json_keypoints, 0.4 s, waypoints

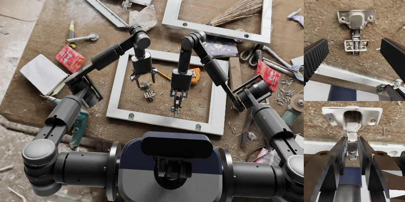R 357 -52 73, -49 3 -87, -4 -100 -1, 16. L 456 108 58, -32 -13 -94, 39 -92 -1, 73. Camera -41 46 1296, 31 2 -95, 6 -100 0
{"right": {"points": [416.4, -55.3, 176.9, 357.9, -33.8, 72.8, 356.3, -69.7, 72.5]}, "left": {"points": [494.3, 123.5, 170.5, 474.6, 65.4, 57.3, 438.1, 151.1, 58.1]}}

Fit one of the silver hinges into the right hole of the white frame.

{"right": {"points": [324.4, -118.2, 161.1, 257.9, -102.5, 61.9, 256.0, -122.4, 62.1]}, "left": {"points": [493.6, 121.9, 171.1, 474.0, 62.9, 58.1, 437.1, 150.2, 58.6]}}
